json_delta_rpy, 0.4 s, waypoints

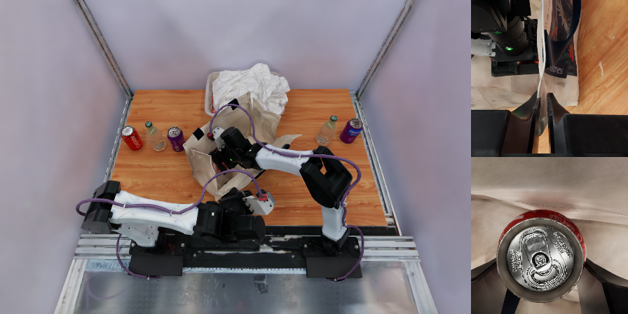R 315 79 77, 43 56 -71, 79 -61 0, 64. L 130 28 210, 86 -29 -42, -51 -52 -69, 7. Camera -184 13 970, 50 2 -87, 1 -100 -2

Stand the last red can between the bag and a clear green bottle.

{"right": {"position": {"x": 1.6, "y": 0.7, "z": 79.3}, "rotation": {"roll": 0.8, "pitch": -0.4, "yaw": 0.0}, "grip": 0.27}, "left": {"position": {"x": 17.6, "y": 17.5, "z": 17.2}, "rotation": {"roll": -11.6, "pitch": 10.4, "yaw": -1.1}, "grip": 0.00}}
